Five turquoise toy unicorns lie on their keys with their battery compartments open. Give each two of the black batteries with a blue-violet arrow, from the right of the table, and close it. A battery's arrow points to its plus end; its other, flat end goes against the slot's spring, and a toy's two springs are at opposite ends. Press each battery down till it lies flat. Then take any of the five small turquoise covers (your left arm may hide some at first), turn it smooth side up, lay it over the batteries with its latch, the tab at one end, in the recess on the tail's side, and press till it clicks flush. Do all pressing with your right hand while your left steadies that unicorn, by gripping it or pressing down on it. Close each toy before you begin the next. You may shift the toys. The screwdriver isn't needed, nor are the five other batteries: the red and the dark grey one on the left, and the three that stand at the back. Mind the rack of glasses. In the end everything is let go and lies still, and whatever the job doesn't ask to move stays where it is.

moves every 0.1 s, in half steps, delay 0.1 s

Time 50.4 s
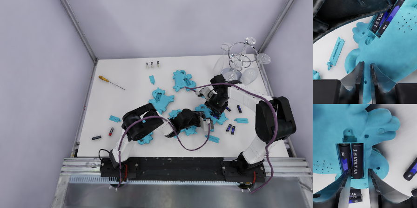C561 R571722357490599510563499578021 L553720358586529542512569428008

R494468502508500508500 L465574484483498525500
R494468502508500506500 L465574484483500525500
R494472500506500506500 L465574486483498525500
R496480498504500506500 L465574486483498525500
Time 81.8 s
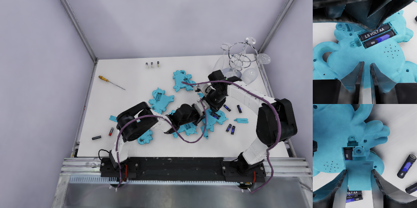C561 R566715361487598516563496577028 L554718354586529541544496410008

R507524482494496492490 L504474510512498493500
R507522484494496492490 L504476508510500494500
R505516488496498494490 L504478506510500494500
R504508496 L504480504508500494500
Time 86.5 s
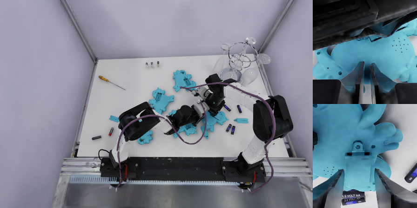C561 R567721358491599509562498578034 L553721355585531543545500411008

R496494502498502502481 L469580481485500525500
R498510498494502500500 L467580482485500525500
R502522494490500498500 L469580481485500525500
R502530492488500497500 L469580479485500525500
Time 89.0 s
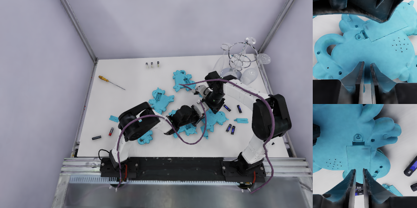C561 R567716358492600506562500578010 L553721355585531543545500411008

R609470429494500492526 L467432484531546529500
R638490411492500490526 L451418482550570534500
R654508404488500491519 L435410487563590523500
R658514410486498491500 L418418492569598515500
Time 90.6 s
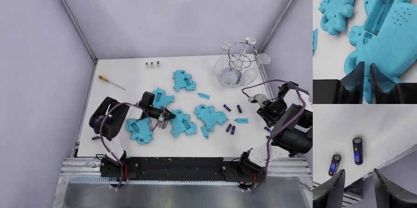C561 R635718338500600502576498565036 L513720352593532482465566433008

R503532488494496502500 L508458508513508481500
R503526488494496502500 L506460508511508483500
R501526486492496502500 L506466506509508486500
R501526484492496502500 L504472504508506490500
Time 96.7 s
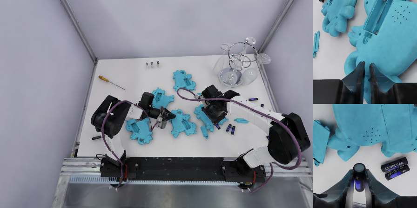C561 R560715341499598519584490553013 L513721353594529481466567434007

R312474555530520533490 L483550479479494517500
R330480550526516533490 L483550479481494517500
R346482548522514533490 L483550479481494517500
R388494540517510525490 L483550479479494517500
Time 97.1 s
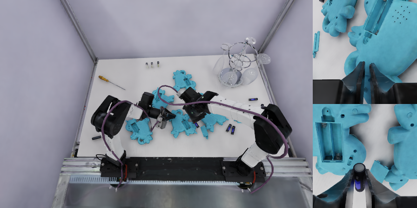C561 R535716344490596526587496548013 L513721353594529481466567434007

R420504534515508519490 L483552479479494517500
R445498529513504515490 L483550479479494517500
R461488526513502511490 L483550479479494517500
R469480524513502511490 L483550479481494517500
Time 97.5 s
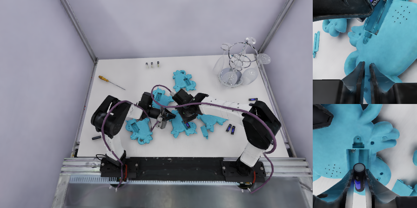C561 R526719346486595528589500545013 L513721353594529481466567434007

R473478521512500509490 L483550479481494517500
R473478519512500509490 L483550479481494517500
R475478519510500508490 L483550479479494517500
R479480517510500508490 L483550479479494517500
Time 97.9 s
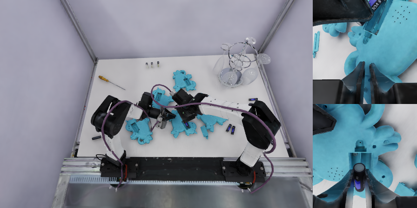C561 R525719347484594529589501545013 L513721353594529481466567434007

R485480517508500506490 L483550479479494517500
R491486512506500504490 L483550479481494517500
R496490508 L483550479481494517500
R498494504 L483550479481494517500
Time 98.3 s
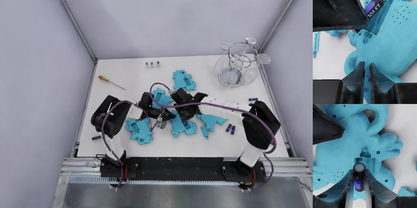C561 R523717349482593532589502545013 L513721353594529481466567434007

L483550479479494517500
L483550479479494517500
L483550479479494517500
L483550479481494517500
R504508492498500498490 L483550479481494517500
R505518486496502494490 L483550479481494517500
R507526486494502492490 L483550479479494517500
R509534486494502490490 L483550479479494517500
R511538487492502490490 L483550479481494517500
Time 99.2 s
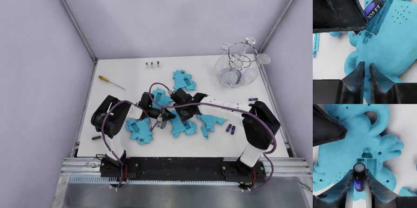C561 R522717349482593533589501545013 L513721353594529481466567434007

R513540487492502490490 L483550479481494517500
R511534487492502492490 L483550479481494517500
R511528489494502492490 L483550479481494517500
R511526489494502494490 L483550479479494517500
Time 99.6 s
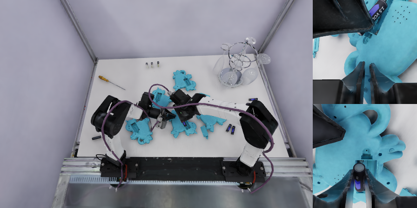C561 R522719348484593532589500545013 L513721353594529481466567434007

R511524489494502494490 L483550479479494517500
R511524489494502494490 L483550479479494517500
R511524489494502494490 L483550479481494517500
R510522490494500494490 L483550479481494517500
R510518490496500496490 L483550479481494517500
R508512492 L483550479479494517500
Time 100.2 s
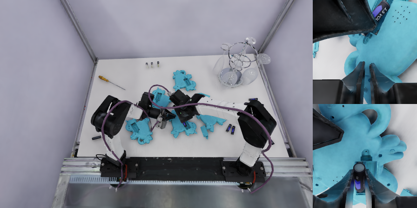C561 R523721348485594531590499544013 L513721353594529481466567434007

R506508492 L483552479479494517500
R502502496 L483550479479494517500
L483550479479494517500
L483550479481494517500
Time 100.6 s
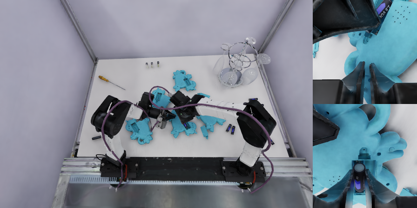C561 R524722347486594530590499544013 L513721353594529481466567434007

R503502488494498498490 L483550479481494517500
R509504478488498497490 L483550479479494517500
R515504469484498493490 L483550479479494517500
R522506463482498491490 L483550479481494517500
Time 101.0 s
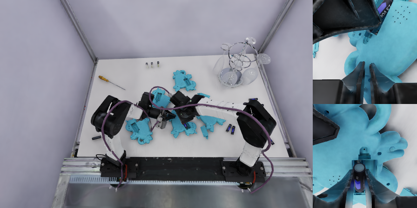C561 R524723347486595529590499545013 L513721353594529481466567434007

R520504467484498491490 L483550479481494517500
R519504471486498493490 L483550479481494517500
R511502479490498494514 L483550479481494517500
R505502488494498498508 L483552479481494517500
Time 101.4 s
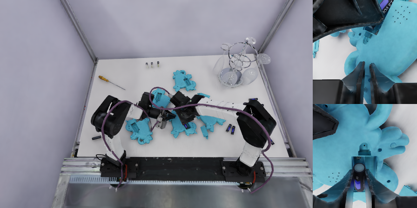C561 R524723346487595528589499545014 L513721353594529481466567434007

R498488498498500502507 L483550479481494517500
R488474509506500508500 L483550479481494517500
R489468515510500510500 L483550479479494517500
R487462521514502509500 L483550479479494517500
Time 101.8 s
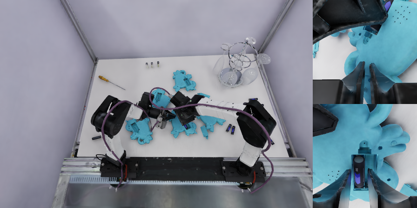C561 R525723345487596527589499545021 L513721353594529481466567434007

R489462519512502509500 L483550479481494517500
R493466516512502507500 L483550479481494517500
R495472514510500506500 L483550479481494517500
R497474512508500506500 L483550479481494517500
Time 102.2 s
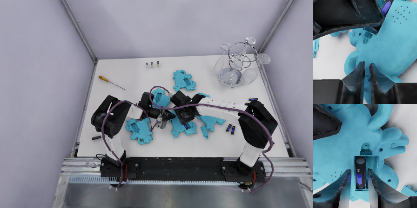C561 R524721346485595529589500545021 L513721353594529481466567434007

R496474510508500504500 L483550479481494517500
R498476510508500504486 L483550479481494517500
R498482508506500502486 L483552479481494517500
R500496506502500500490 L483550479481494517500
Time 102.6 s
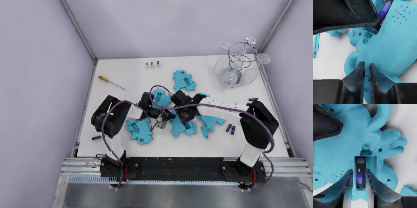C561 R523720347484594531590501544011 L513721353594529481466567434007

R502512502498500496500 L483550479481494517500
R502522500496500494500 L483550479481494517500
R504530498494500492500 L483550479481494517500
R510542492489500487500 L483550479481494517500
R517552483485498483500 L483550479479494517500
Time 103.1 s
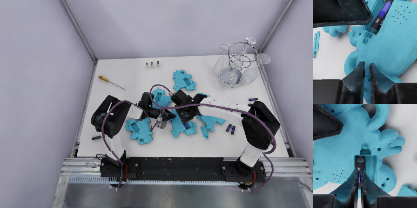C561 R523719347484594531590501544003 L513721353594529481466567434007

R529562471481498479500 L483550479481494517500
R538566462477498477500 L483550479481494517500
R548570452473498473500 L483550479481494517500
R561584439468498467500 L483550479479494517500
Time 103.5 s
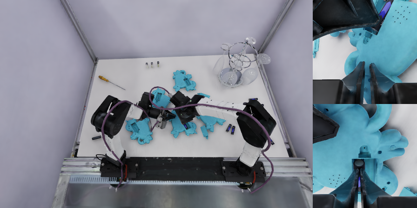C561 R524723346487595529590499544003 L513721353594529481466567434007

R559580441468498467500 L483550479481494517500
R555568445471498471500 L483550479481494517500
R553568445471498471500 L483552479481494517500
R553568445473498471500 L483552479479494517500
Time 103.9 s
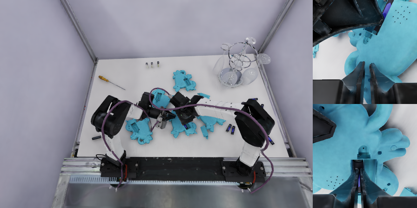C561 R525724346488595527590498544003 L513721353594529481466567434007

R553568445473498473500 L483552479479494517500
R553568445473498471500 L483550479481494517500
R553568445473498471500 L483550479481494517500
R553568445473498471500 L483550479481494517500
R538540462481500481500 L483550479481494517500
R523510479487500489500 L483550479481494517500
R506484494496500496500 L483550479481494517500
R492456510504500504500 L483550479481494517500
R504434504502500500500 L481552479481494517500
R514414497500498496500 L483552479481494517500
R555414485496498492500 L483550479481494517500
R593428473493496488500 L483550479481494517500
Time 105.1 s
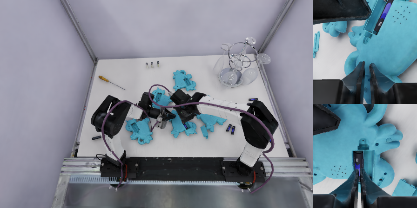C561 R525716346487595529590499544003 L513721353594529481466567434007

R642458459489496485524 L483550479481494517500
R676484451485494483524 L483550479481494517500
R691508439481492483518 L483552479479494517500
R687514433479488485500 L483550479481494517500
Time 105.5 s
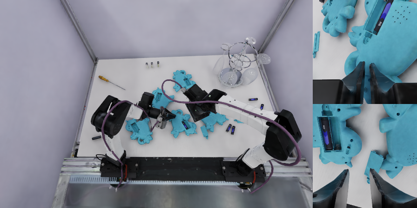C561 R543707343490595531591496542026 L513721353594529481466567434007

R677514431480484491500 L483550479481494517500
R669512432482482493500 L483550479479494517500
R653512436484482497500 L483552479479494517500
R637514439484482499500 L483550479481494517500
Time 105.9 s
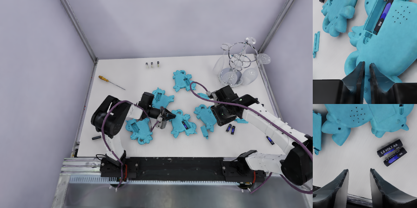C561 R572707337495595529592493539027 L513721353594529481466567434007

R615514444484480501500 L483550479481494517500
R602516449484480503500 L483550479479494517500
R586516452486480505500 L483552479479494517500
R578516456488480507500 L483550479481494517500
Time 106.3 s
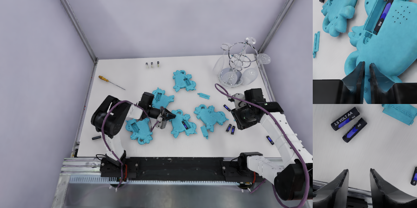C561 R595706331499596529592490537027 L513721353594529481466567434007

R570514459490480506500 L483550479481494517500
R566514463492480508500 L483550479481494517500
R564514465494480508500 L483550479481494517500
R563514469496482510500 L483550479481494517500
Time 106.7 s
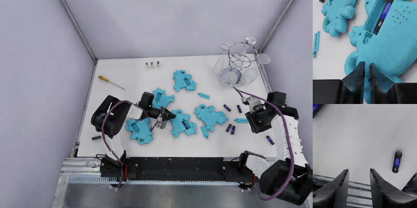C561 R610706327501596529593488536027 L513721353594529481466567434007

R563514473498482510500 L483550479481494517500
R565512479500482510500 L483550479481494517500
R575514486506484508500 L483550479479494517500
R586514494510486504500 L483550479481494517500
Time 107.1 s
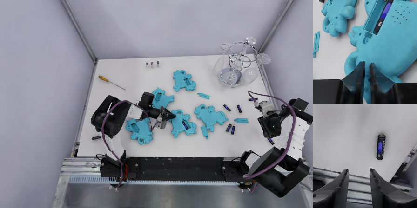C561 R623708320502596527593488535027 L513721353594529481466567434007

R586532502514490499500 L483550479481494517500
R584548508518494497500 L483550479481494517500
R549562510514494501500 L483552479481494517500
R510578504508492510500 L483550479481494517500
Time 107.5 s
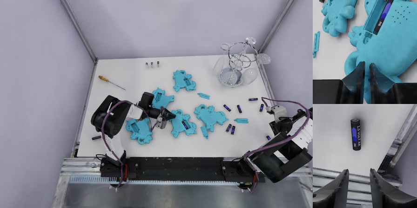C561 R637713317505596529593485532027 L513721353594529481466567434007

R486560507505490512500 L483550479481494517500
R485536511507492512500 L483550479481494517500
R491516514508494510500 L483550479479494517500
R489514513507494512500 L483550479479494517500
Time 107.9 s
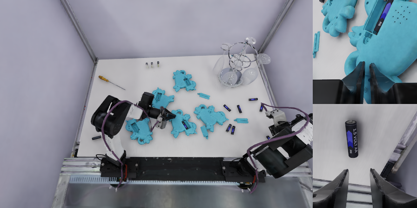C561 R638720316505595529593485533027 L513721353594529481466567434007

R485514511505494512500 L483552479479494517500
R482516509505494514500 L483550479481494517500
R484512507505496512500 L483550479481494517500
R488508505504498508500 L483550479481494517500
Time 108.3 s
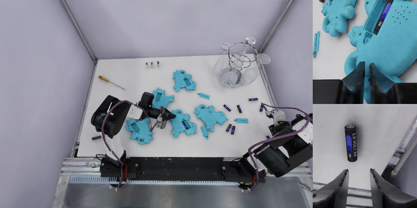C561 R638721317503595531593486535027 L513721353594529481466567434007

R492504502 L483550479479494517500
R494504498 L483550479479494517500
R498502498 L483550479481494517500
R500502496 L483550479481494517500
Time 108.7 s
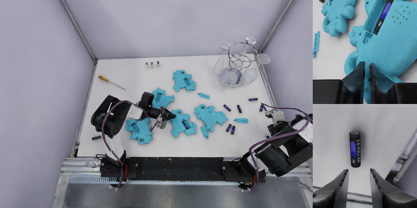C561 R637721318500594533593488536027 L513721353594529481466567434007

L483550479481494517500
L483550479479494517500
L483550479479494517500
L483550479481494517500
R498512498 L483550479481494517500
R498524500 L483550479481494517500
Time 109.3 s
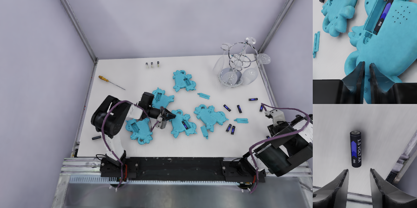C561 R637721318499594533593488535027 L513721353594529481466567434007

R498532500 L483550479481494517500
R504532504 L483550479479494517500
R508524506 L483550479481494517500
R512518507 L483550479481494517500
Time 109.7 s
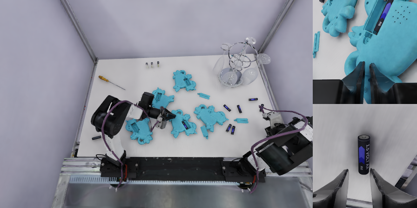C561 R635726317498595532593491536027 L513721353594529481466567434007

R510512506 L483550479481494517500
R510510506 L483550479479494517500
R508506504 L483550479481494517500
R506502504 L483550479481494517500
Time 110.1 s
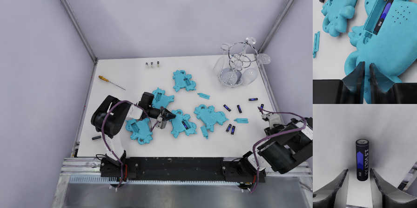C561 R636729317499595532593489535027 L513721353594529481466567434007

R504500504 L483552479479494517500
R504500504 L483550479479494517500
R504500502 L483550479481494517500
L483550479481494517500
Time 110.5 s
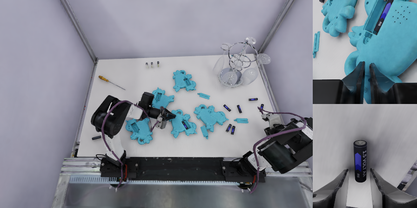C561 R636729317499595533593489535027 L513721353594529481466567434007

L483550479481494517500
L483550479481494517500
L483552479481494517500
R500500498498502500473 L483550479479494517500
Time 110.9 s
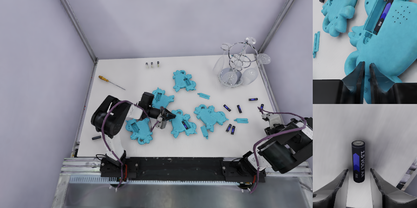C561 R637729318500594533593488535027 L513721353594529481466567434007

R500500498498502500473 L483550479481494517500
R500500498498500500483 L483550479479494517500
R500500498498500500488 L483550479481494517500
R500500500498500500488 L483550479481494517500
